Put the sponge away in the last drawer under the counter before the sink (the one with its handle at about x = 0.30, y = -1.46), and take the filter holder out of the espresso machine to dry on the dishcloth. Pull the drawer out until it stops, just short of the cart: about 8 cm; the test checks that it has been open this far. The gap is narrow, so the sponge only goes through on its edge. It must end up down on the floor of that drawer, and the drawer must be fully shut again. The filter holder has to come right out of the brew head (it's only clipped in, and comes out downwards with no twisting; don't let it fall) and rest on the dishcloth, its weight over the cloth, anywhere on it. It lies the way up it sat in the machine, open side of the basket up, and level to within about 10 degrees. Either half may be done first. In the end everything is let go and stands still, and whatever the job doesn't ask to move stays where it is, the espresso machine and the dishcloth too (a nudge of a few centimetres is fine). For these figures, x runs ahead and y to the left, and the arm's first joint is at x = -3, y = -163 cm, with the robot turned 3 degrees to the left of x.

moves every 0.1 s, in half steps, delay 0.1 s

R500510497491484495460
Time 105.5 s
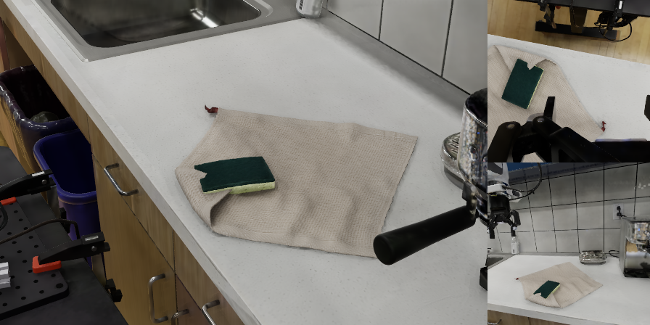C532 R471604533481596479436504577089e390507478

R498518496484466491460
R497534494470440482460
R497548497461420477460
R494558500458406477460
R490564502458398480460
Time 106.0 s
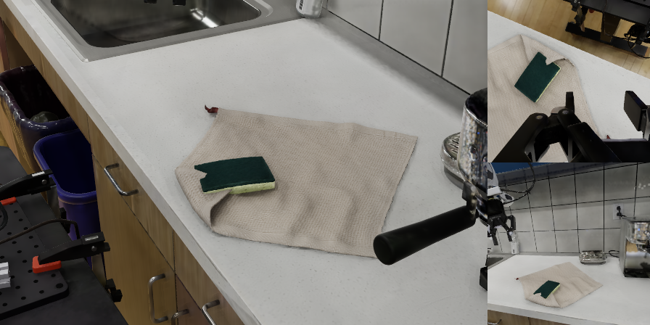C532 R469609531501591458415523548045e389507479

R486568503460394484460
R482568505463390487465
R475570506464390491475
R466568507466388495485
R458568510467388499495
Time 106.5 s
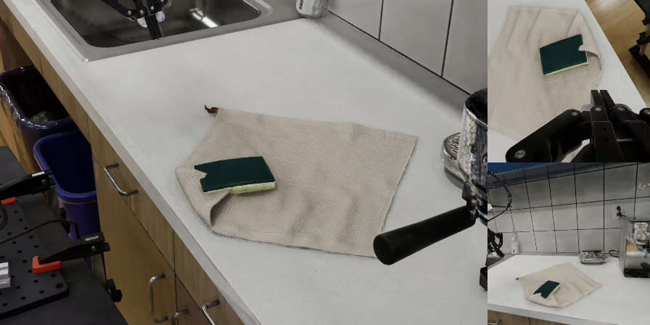C532 R466624533540577450408533477000e386507480

R451570511468388502500
R442572517466388507500
R436576522466388509500
R429582529466388512500
R423588532466390515500
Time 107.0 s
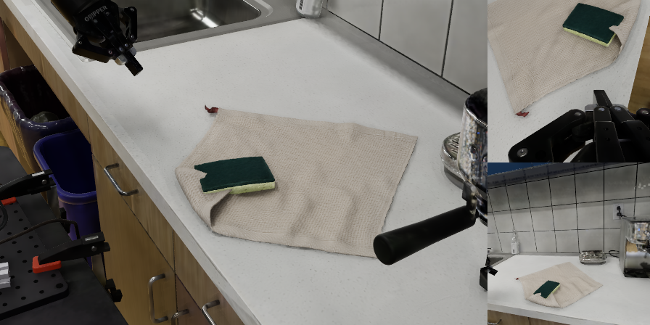C532 R455640537566570473447517417000e384507480

R415596538465390519500
R406606544465392522500
R400620551464398524500
R398630555464402524500
R419638553471424522500
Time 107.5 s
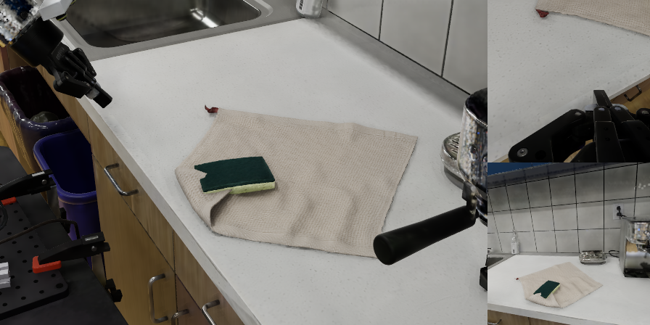C532 R441656543567574501507496400000e388508486

R445644552476444519500
R474640550486470515500
R498636542493486510500
R512618534496496507500
R516600524
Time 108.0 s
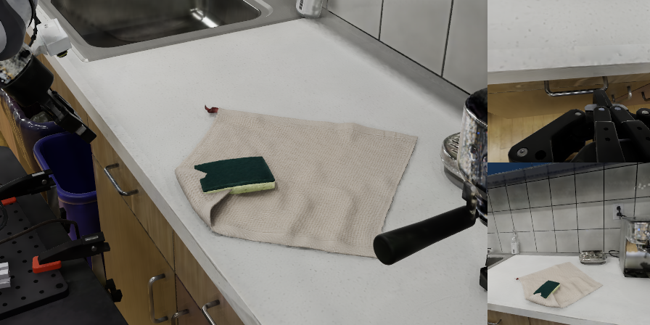C532 R434679549559580512538485409000e406516507

R513568518
R512542514
R510520512
R510508510
R509502508
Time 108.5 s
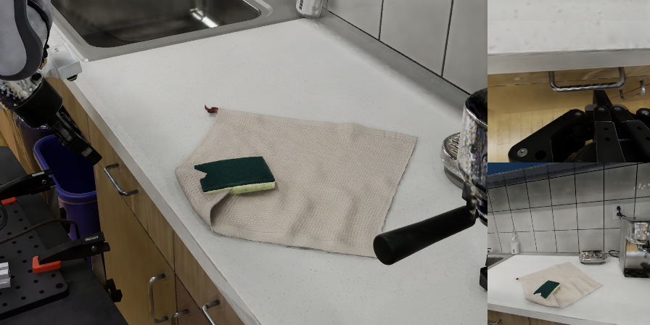C532 R434687551557581510538484409000e414523516

R510502507
R509502505
R506504503
R503504500
hold
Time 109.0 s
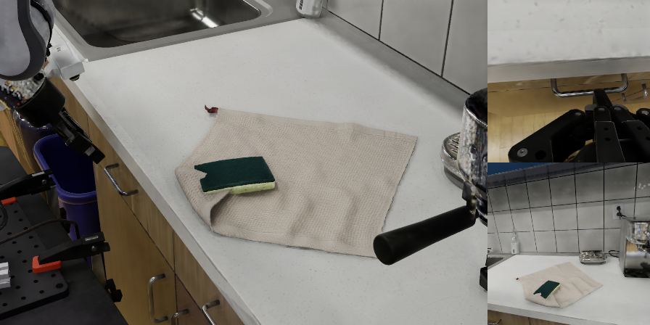C532 R436687552558581511538485409000e415523516

hold
hold
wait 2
R510512507
R520524514
R526536519
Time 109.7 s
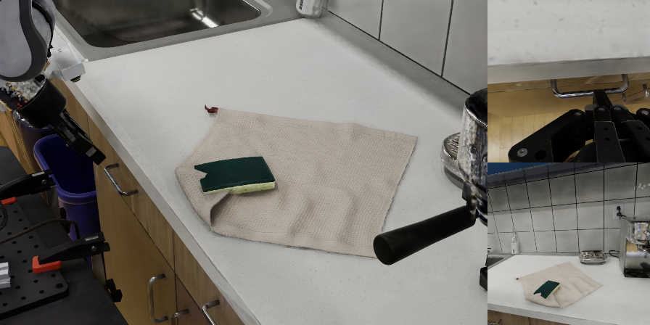C532 R437688552558580511538486409000e416525518

R530546520
R526548519
R522548515
R514542511
R509538508
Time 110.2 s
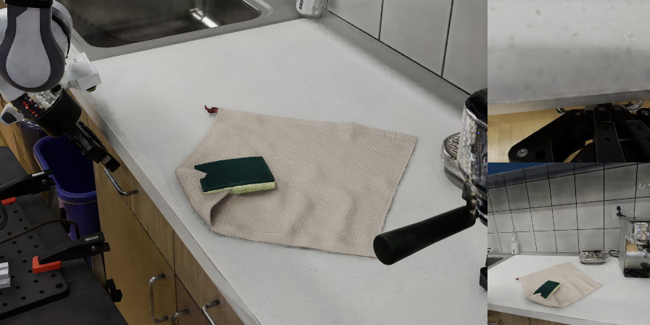C532 R442694555558581511538485409000e421530521

R504524507
R500514506
R499506504
hold
R479502491497500506500
